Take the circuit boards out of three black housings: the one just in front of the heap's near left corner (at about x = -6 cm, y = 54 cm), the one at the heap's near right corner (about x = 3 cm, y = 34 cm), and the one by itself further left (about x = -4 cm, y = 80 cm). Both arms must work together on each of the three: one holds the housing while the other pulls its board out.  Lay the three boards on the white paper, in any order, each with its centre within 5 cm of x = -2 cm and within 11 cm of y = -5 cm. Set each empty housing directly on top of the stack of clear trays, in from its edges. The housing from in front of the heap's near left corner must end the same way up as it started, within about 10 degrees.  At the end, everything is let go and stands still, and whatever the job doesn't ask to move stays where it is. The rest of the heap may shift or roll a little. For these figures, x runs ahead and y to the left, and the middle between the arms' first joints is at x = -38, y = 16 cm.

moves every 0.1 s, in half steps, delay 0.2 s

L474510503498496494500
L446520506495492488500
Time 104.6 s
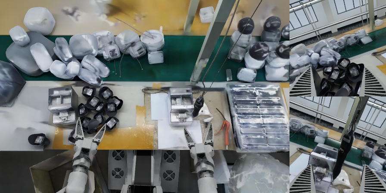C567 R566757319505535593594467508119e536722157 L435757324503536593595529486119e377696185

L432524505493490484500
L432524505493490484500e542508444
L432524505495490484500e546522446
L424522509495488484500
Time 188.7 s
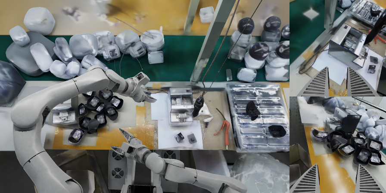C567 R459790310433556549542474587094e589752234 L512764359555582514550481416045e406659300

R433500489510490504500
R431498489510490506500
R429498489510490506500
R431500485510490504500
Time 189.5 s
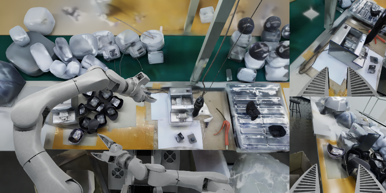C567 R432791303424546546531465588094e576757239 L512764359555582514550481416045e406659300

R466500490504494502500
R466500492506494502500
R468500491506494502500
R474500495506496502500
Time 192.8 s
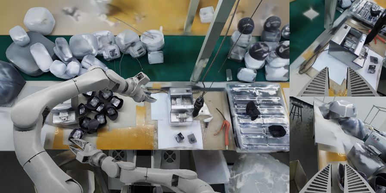C567 R396803307419539545529459587030e545759242 L512764359555582514550481416045e406659300

R492502510
R496500508
R500498506
hold
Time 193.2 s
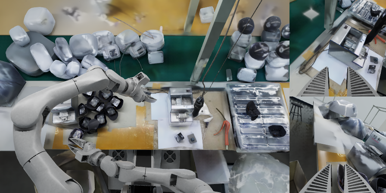C567 R394804308420538545529459587030e543759242 L512764359555582514550481416045e406659300

hold
hold
hold
hold
hold
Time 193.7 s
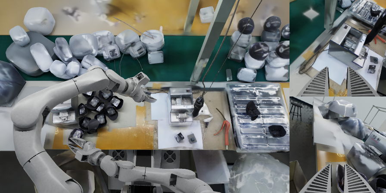C567 R395804309420538545529459586030e543759243 L512764359555582514550481416045e406659300

hold
R500500500500500500470
R500500500500500500470
R500500500500500500491
hold
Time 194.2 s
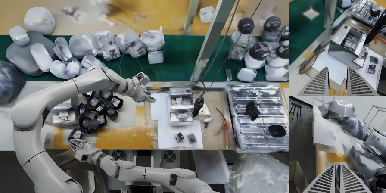C567 R394804309420538545529459587006e543759243 L512764359555582514550481416045e406659300

hold
hold
R501466480
R502432462
R502416450
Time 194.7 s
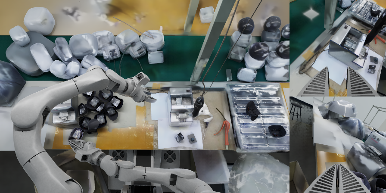C567 R395802309420538545529459587003e543759242 L512764359555582514550481416045e406659300

R504418448
R503452470
R501486488
hold
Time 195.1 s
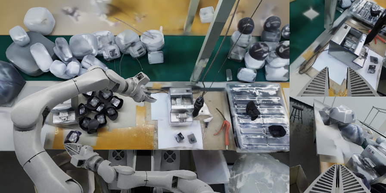C567 R395787300419538545529460587003e545759241 L512764359555582514550481416045e406659300

hold
hold
hold
hold
hold
